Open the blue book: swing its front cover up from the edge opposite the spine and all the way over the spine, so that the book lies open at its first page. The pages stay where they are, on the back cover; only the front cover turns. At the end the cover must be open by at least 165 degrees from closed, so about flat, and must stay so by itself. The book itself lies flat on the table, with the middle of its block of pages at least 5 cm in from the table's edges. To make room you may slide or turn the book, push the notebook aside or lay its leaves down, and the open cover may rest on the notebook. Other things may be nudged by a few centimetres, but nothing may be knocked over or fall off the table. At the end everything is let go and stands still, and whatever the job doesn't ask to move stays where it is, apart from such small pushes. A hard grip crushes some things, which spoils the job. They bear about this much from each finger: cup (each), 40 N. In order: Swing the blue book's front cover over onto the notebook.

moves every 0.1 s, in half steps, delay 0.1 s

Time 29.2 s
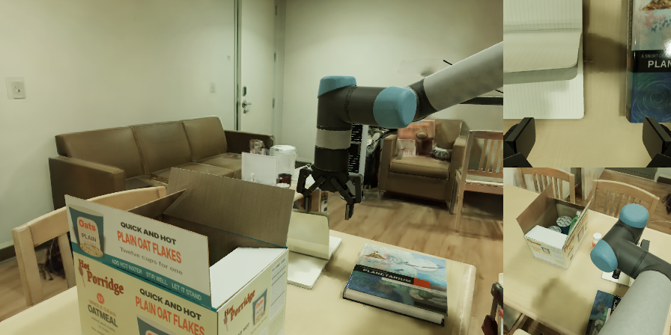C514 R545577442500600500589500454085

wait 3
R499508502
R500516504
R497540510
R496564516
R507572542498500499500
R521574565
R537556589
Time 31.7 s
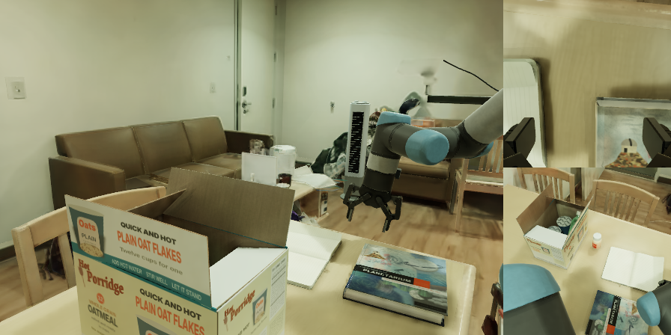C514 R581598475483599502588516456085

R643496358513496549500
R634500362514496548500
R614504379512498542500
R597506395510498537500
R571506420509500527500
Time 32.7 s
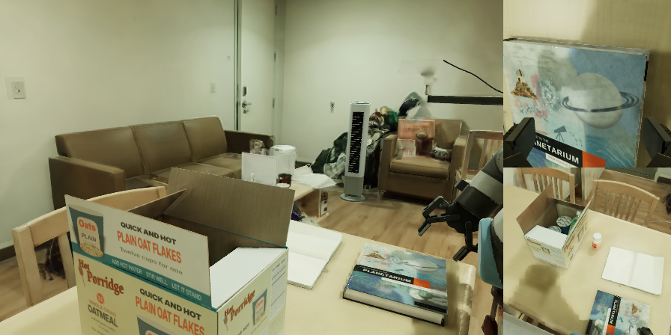C514 R611597446450586509578549461085

hold
hold
hold
hold
hold
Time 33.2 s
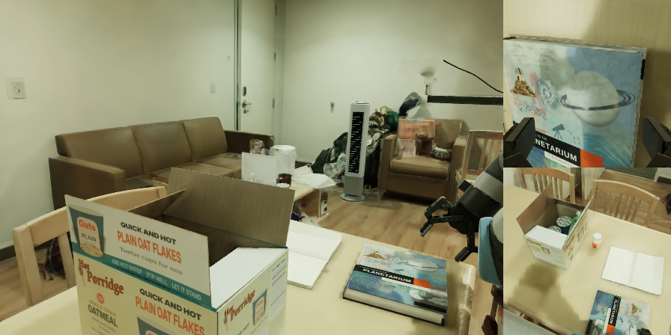C514 R611597445449586509577550461085

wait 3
R496524500
R493548501
R487572503
R486586502
R480576503
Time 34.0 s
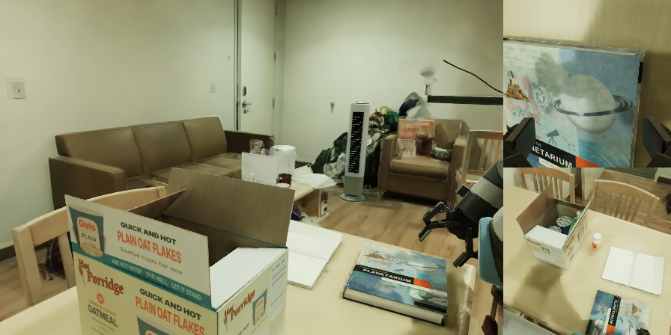C514 R611602445449586510577550461085

R478560504
R476532508
R472510510
R479496510
R485490508
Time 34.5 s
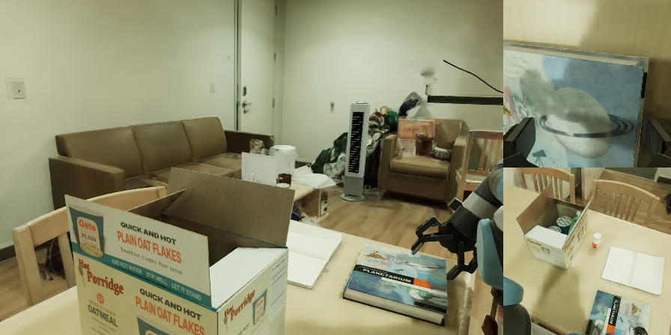C514 R608610446449586510577550461085

R491482504
R496478503
R499468502
R499460502
R498450504
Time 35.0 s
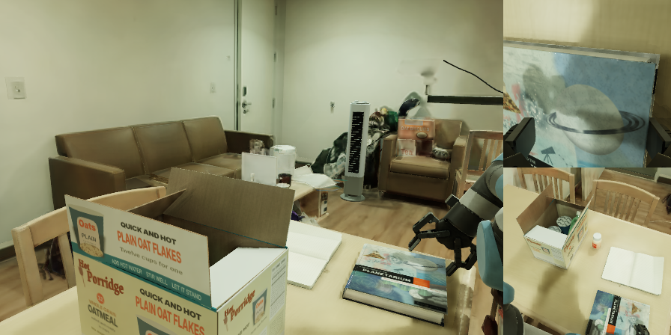C514 R606607447449586509577550461085

R495444504
R492434507
R487428507
R483420511
R478414511
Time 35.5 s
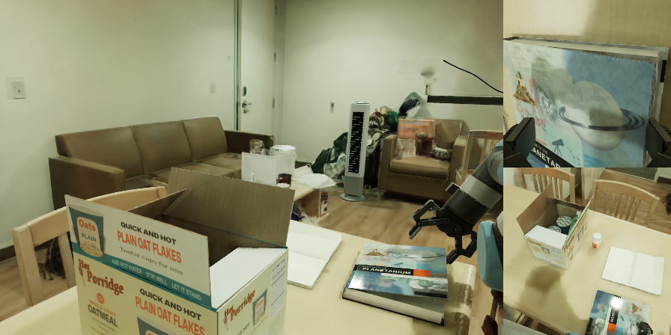C514 R606599447449586509577550461085

R469408516
R463402519
R446398526
R433396533
R419398539
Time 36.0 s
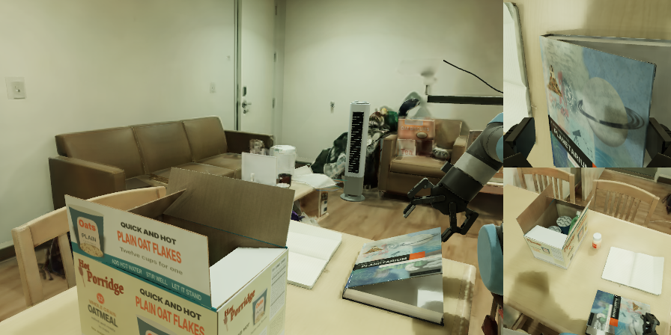C514 R601586450450586509577550461085

R407400544
R413418543
R420434537
R449462525
R476484512
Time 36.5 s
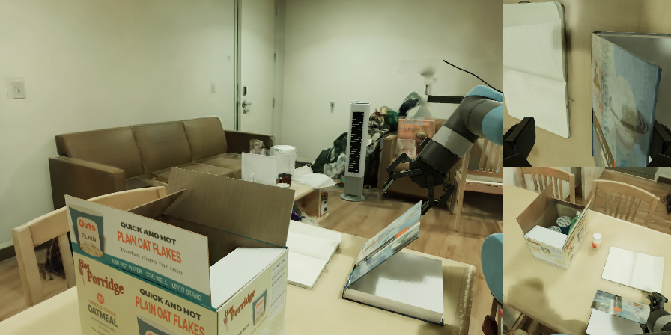C514 R589572455449586509577550461085

R490496506
hold
hold
hold
R484488510499500493500
R467474521496500487500
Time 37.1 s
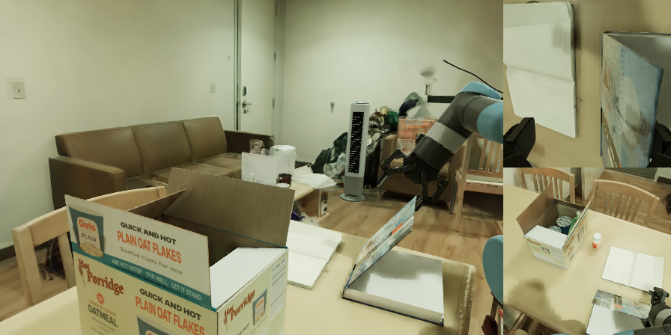C514 R587571457449586509577550461085

R439462536486500466482
R417456547476500447482
R400464554466500431464
R392474557461500419464
R395490554462500417460
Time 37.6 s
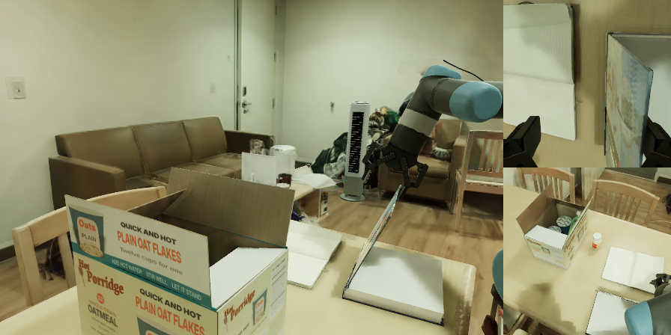C514 R578566462467594500585530457072

R401502548461500419465
R398518549462498417463
R390530551462498417473
R387546554461498419480
R383560556463498420488
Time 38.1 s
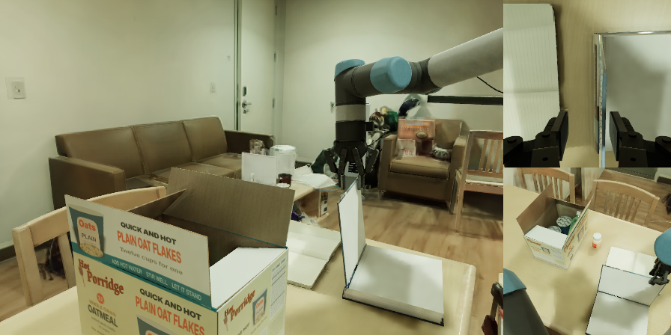C514 R563567470509597479588483455030

R384580555466500431504
R387596554470500440507
R399608547478500455514
R411614542484500465514
R432612532490498479515
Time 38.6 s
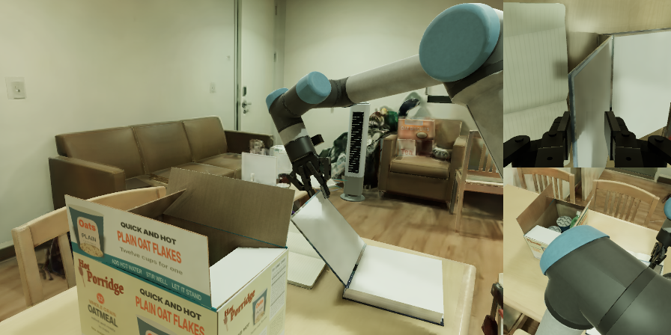C514 R546579478540584464576447462028

R449606525496498491512
R464596517499498497512
R473586513502500501509
R479576510501500503506
R483568507
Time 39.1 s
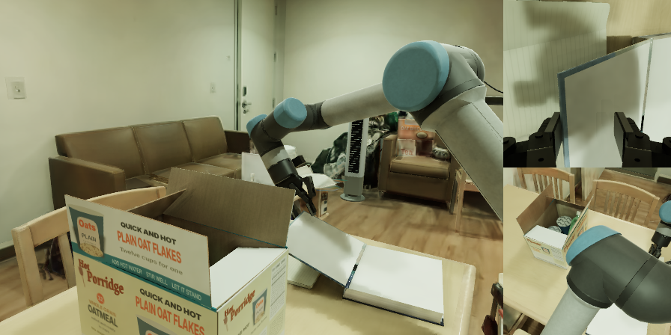C514 R538594482545581462573442463042

R487560504
R490552502
R493538501500500500507
R496526498500500500507
R497510496500500500523
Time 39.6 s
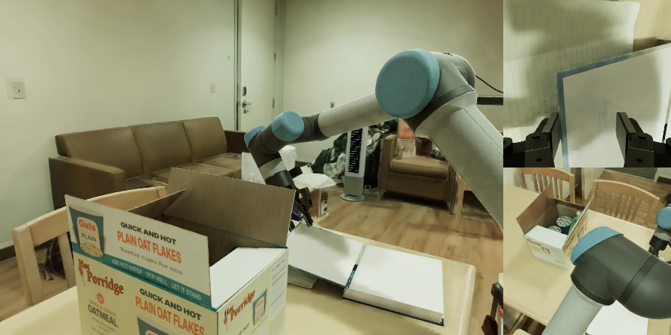C514 R537602483545581462573443463045

R498498495500500500523
R498486495500500500536
R497474496500500500532
R496442498501500503525
R494412499503500506517
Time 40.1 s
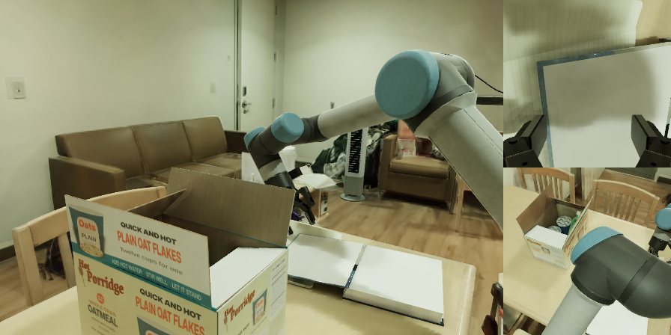C514 R537602483545581462573442463072

R499388497510500516509
R505374496513500527500
R510382494516500531500
R513398493516500531500
R509434496511500522500
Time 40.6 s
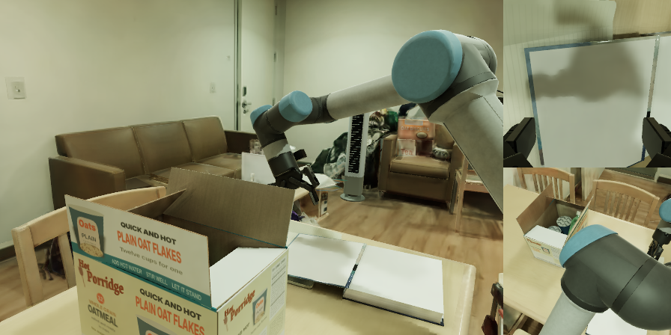C514 R537588482537586466578451461084

R505468498505500512500
R503486499
R502494501
R502496501
R502496501
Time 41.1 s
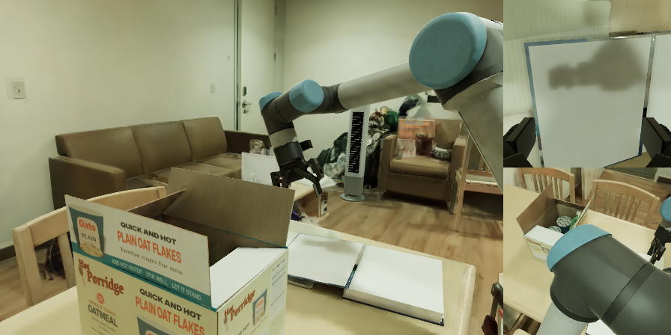C514 R537582482532590469581457460084

R502496501
R502496501
R502496501
R502496501
hold
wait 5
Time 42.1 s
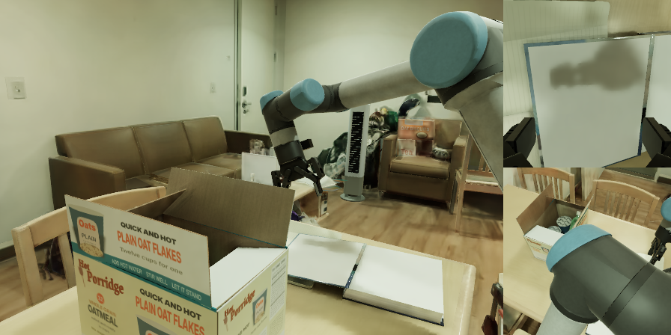C514 R538582482531590469581458459084

hold
hold
hold
hold
hold
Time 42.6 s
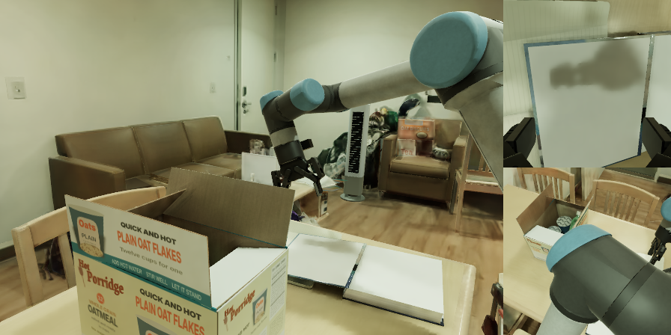C514 R538582482531590469581457459084

hold
hold
hold
hold
hold
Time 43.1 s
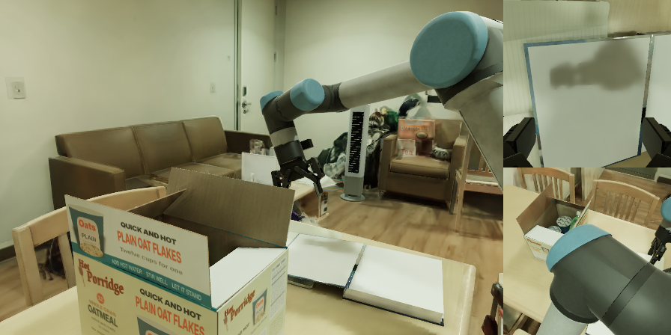C514 R538582482531590469581457459084

done
